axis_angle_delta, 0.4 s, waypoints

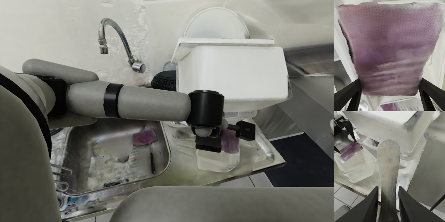R 267 -362 243, 73 61 -32, 64 -76 0, 25. L 360 -77 143, 27 -26 -93, -92 22 -33, 69. Base. Camera 62 61 576, 69 0 -73, 0 -100 0

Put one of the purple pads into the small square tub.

right position: 0.0 0.0 0.0; rotation: 0.13 -0.98 -0.12 0.1; gripper: 0.0
left position: 1.3 0.0 -4.1; rotation: 0.87 0.47 0.15 9.6; gripper: 2.9
base: 0.0 0.1 0.0
